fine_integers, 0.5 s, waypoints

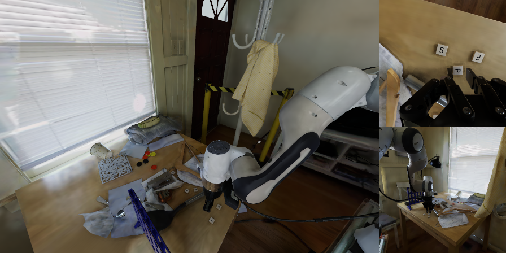R 425 439 31, 0 -2 -100, -60 80 -2, 31. Camera 171 703 659, 73 -44 -52, -50 -87 3
42485,43908,3061,9931,-29792,293,3091

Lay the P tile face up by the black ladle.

42360,43842,1226,10478,-29538,-40,3049
